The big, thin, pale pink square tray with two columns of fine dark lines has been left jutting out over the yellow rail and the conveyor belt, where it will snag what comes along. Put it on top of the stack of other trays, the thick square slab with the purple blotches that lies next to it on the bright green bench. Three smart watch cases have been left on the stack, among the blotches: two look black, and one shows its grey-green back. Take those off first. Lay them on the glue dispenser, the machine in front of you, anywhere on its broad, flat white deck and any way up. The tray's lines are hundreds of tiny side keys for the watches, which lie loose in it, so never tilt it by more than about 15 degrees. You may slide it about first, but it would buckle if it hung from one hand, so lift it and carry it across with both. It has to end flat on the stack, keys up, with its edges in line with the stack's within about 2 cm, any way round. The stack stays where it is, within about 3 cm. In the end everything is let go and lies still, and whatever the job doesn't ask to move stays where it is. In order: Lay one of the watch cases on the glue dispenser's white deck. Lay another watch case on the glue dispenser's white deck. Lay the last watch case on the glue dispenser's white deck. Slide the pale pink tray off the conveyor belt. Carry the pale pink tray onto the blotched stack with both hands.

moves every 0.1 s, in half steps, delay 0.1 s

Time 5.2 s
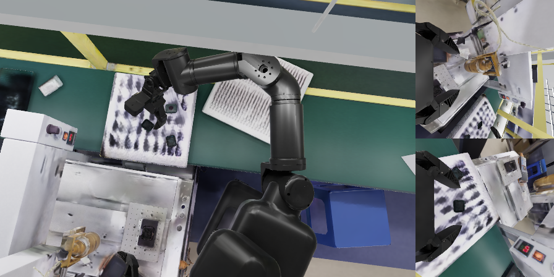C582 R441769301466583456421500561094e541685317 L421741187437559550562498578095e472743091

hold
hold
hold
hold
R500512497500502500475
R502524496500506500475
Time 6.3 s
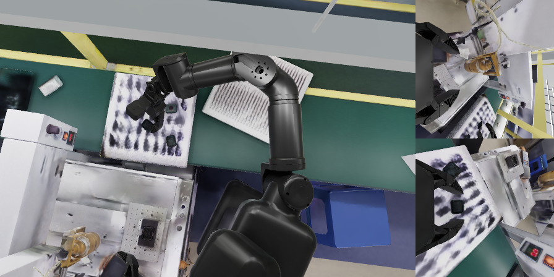C582 R441775300464583457423500564069e540687317 L421741187437559550562498578095e472743091

R501522501
R499514501
R500510500
R500504500500500500460
R500502500500500500460
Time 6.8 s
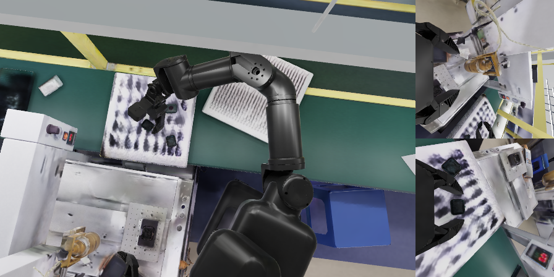C582 R441779300464583457424500564066e539688317 L421741187437559550562498578095e472743091

R500500500500500500467
R499500499500500500484
R499500499500500500484
R500500500500500500484
R500476500
R499452499
R487430477499484501490
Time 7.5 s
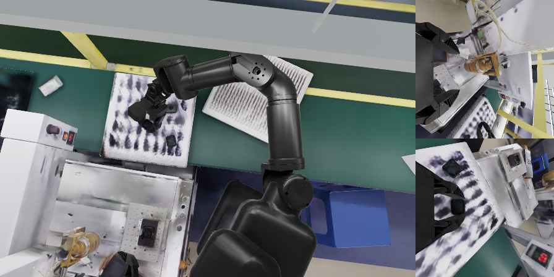C582 R441777300464583457424500565045e538687317 L421741187437559550562498578095e472743091

R479424454499470501490
R471428445501464501490
R471436445501462501490
R474448455500468503490
R480458467500478503490
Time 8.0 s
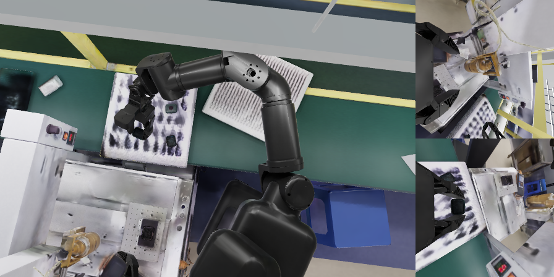C582 R437761288478583449409501541045e532682315 L421741187437559550562498578095e472743091

R491478484501490501490
R495490494
hold
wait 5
R488504484500498500490e485502495
R461524444503494500490e450506481
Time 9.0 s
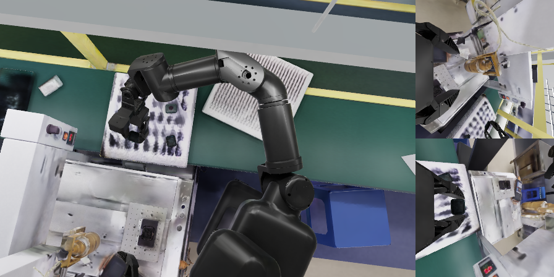C582 R435757285481583448406500535045e527681312 L421741187437559550562498578095e472743091

R433548388501490499490e409516462
R424566341499488499490e387528444
R432572320499488499490e389536434
R454564332499488499490e407538436
R475540383497492500490e443528454
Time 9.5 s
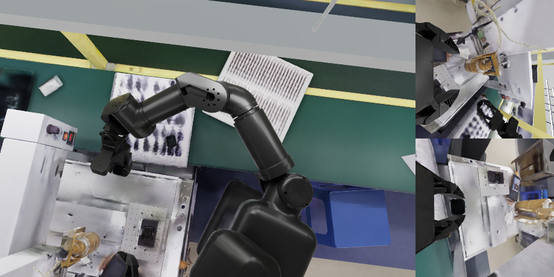C582 R418770252485584447404500527045e507685302 L421741187437559550562498578095e472743091

R493518455e478512482
R497504494
hold
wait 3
R500514500
R500526500
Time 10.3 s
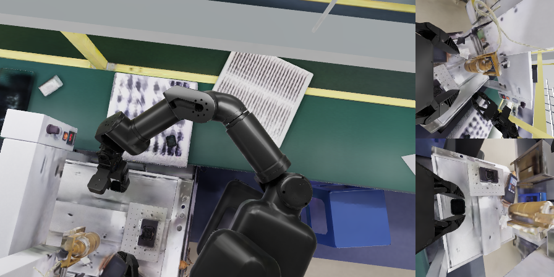C582 R416774242486583446403500525045e501689297 L421741187437559550562498578095e472743091

R503534500
R503534500
R501532499
R501532499
R501532499
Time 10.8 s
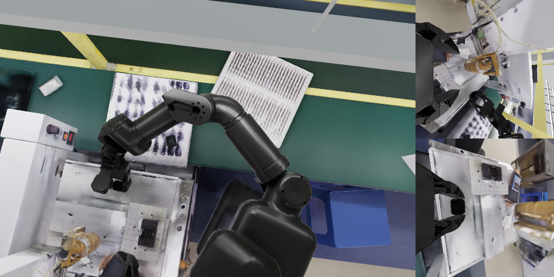C582 R416781242486583446403500525045e500692296 L421741187437559550562498578095e472743091

R501534499
R501534499
R501534499
R503532500
R503532500
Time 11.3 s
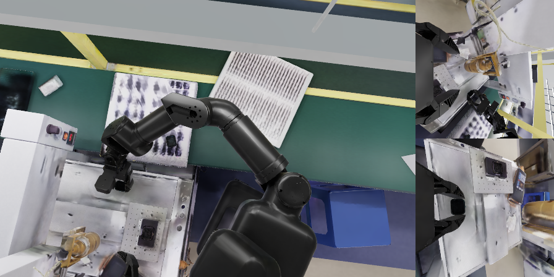C582 R416788242486583446403500525045e498697295 L421741187437559550562498578095e472743091

R500520500
R501522499
R501526499
R501524499
R501520499
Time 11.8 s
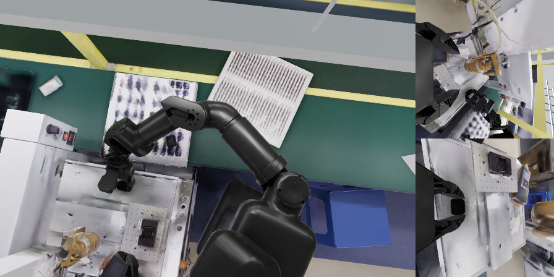C582 R416794242486583446403500525045e498701294 L421741187437559550562498578095e472743091

R501520499
R501518499
R501512499
R500506500500500500515
R501504499500500500515
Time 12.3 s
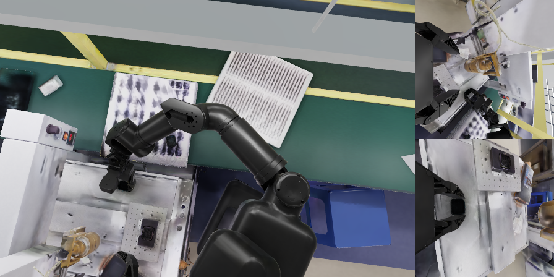C582 R416797242486583446403500525045e497703293 L421741187437559550562498578095e472743091

R501504499500500500513
R501502499500498500506
hold
hold
hold
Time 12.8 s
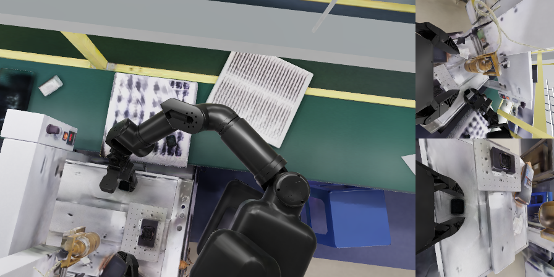C582 R416797242486583446403500525059e497702293 L421741187437559550562498578095e472743091

hold
R503480500
R501460501
R509434522500492500500
R520422539500482500500
R527420557500476503505
R533424562500474503505
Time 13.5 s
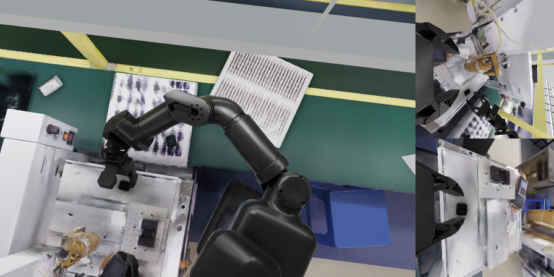C582 R420785246492583444401501515060e500696297 L421741187437559550562498578095e472743091

R536428565501474501507
R535428563501474501505
R525442553500480500505
R517454544500484500500
R506474521500492503500
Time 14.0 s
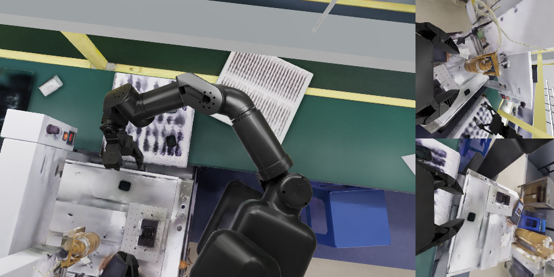C582 R429770260505583444400501494067e506689302 L421741187437559550562498578095e472743091

R497488508
R499496501
R499496501
R497496503
R496496501
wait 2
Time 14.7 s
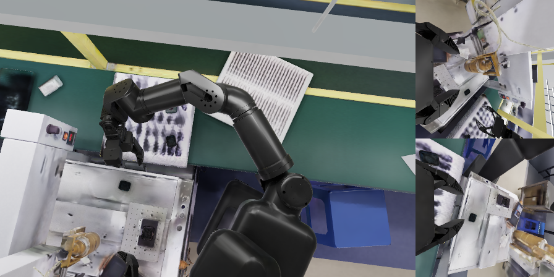C582 R430767262506583444400500490068e508689304 L421741187437559550562498578095e472743091

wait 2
R506500524e511504509
R531498589496506501500e542514530
R571504666496514501500e582526552
R614514717500518500500e611532560
R645518715501518499500e619532550
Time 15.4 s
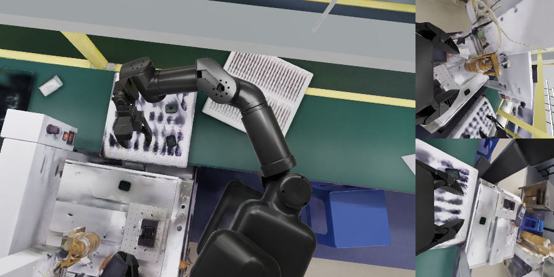C582 R440766285502582443400499494068e518692309 L421741187437559550562498578095e472743091

R647518677503516497500e605524536
R608514612503510497500e570516519
R545508542e525508506
R508502506
hold
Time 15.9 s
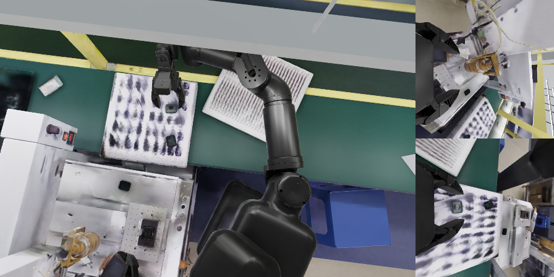C582 R465769316498583444400500503068e537696316 L421741187437559550562498578095e472743091

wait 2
R501514501499496499500
R501526504499492499500
R501532507500490497500
R501522507500494500500
R500522503
